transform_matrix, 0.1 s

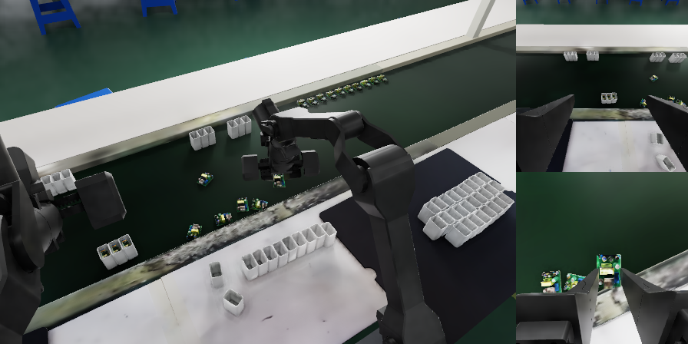R 481 -251 54, 27 -15 -95, -41 -91 3, 23. L 356 199 332, 77 0 -64, 0 -100 -1, 86. Camera -14 82 689, 61 -33 -72, -48 -88 0
right matrix: 0.871 -0.410 0.271 0.481 -0.383 -0.912 -0.151 -0.251 0.309 0.028 -0.951 0.054; gripper: 0.023
left matrix: 0.642 0.000 0.766 0.356 -0.006 -1.000 0.005 0.199 0.766 -0.008 -0.642 0.332; gripper: 0.086

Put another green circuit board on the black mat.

right matrix: 0.898 -0.355 0.262 0.453 -0.331 -0.935 -0.130 -0.279 0.291 0.030 -0.956 0.057; gripper: 0.018
left matrix: 0.642 0.000 0.767 0.356 -0.006 -1.000 0.005 0.200 0.767 -0.008 -0.642 0.332
